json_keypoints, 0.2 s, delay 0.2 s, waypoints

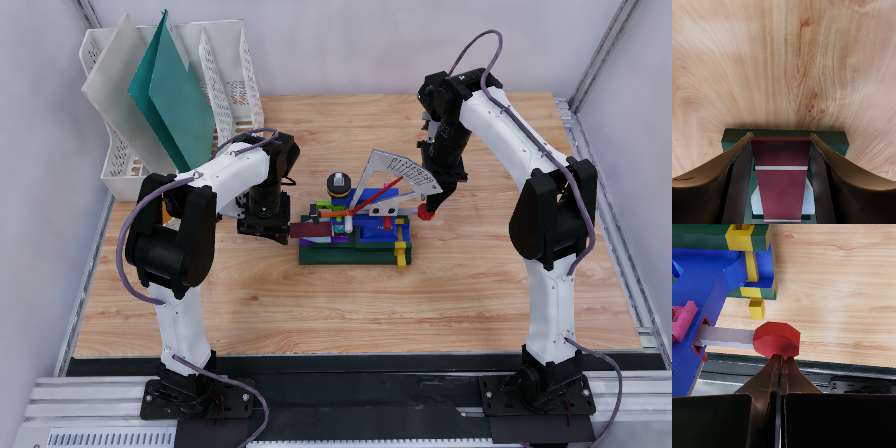R 332 -133 144, -8 14 -99, -4 -99 -13, 0. L 327 169 53, 0 15 -99, 100 3 1, 35. Camera -200 51 920, 53 0 -85, -1 -100 -1
{"right": {"points": [341.2, -149.7, 262.9, 332.4, -123.4, 145.7, 331.6, -143.2, 143.0]}, "left": {"points": [326.3, 150.9, 171.5, 354.4, 170.2, 53.2, 299.2, 168.4, 52.7]}}

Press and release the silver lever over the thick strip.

{"right": {"points": [341.7, -149.2, 262.9, 332.4, -123.4, 145.7, 331.6, -143.2, 143.1]}, "left": {"points": [332.0, 145.4, 171.8, 371.7, 167.1, 54.4, 295.7, 167.5, 53.3]}}
